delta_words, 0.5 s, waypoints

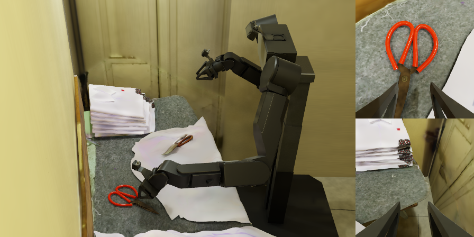R 101 1094 1885, -85 53 6, 7 0 100, 40. L -128 1198 1202, -53 82 23, 39 0 92, 46. Base. Camera 1251, 0 58 81, 100 0 0

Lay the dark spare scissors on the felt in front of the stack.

R right 0 tipleft 1 close 1 L right 50 up 10 away 120 tipnear 1 ccw 26 tipright 2 open 14 B500500500
